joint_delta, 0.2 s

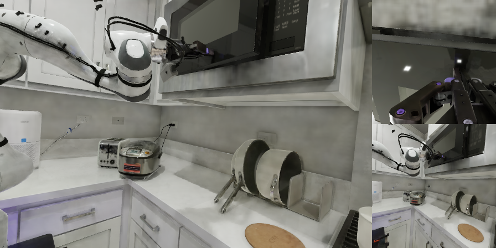R joints -45 -19 9 -119 -33 201 34, 560 -275 633, 90 -42 11, 42 91 1, 0. Camera 56 -704 389, 69 72 -3, 72 -69 8

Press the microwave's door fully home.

R483542523547516508479501
